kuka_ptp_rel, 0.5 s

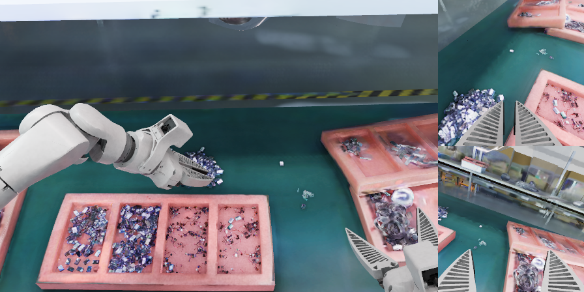R joints -156 6 5 -167 -21 -23 17, 360 -258 164, 93 0 -37, 12 -94 31, 119. L joints 39 59 49 -114 -46 55 -33, 544 75 80, 28 -57 -77, -89 -45 0, 17. Camera 10 46 796, 66 -1 -75, -3 -100 -1

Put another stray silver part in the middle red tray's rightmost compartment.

L: PTP_REL {A1 -3.95, A2 -1.31, A3 2.75, A4 11.41, A5 4.88, A6 -5.10, A7 -6.98}
L: GRIP(18.2)
